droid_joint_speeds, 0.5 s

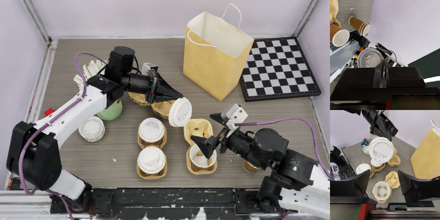R joints 61 30 31 -8 12 0, 161 -85 254, 65 75 -12, 76 -65 3, 86. L joints -28 86 65 -11 59 -93, 244 -12 290, -2 -96 -27, 52 -24 82, 2. Camera -176 23 951, 49 0 -87, 0 -100 -1

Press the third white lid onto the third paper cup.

[-0.15, -0.02, -0.08, 0.24, -0.18, 0.02, 0.00, -0.01, 0.00, -0.01, 0.04, -0.01, -0.04, 0.99]
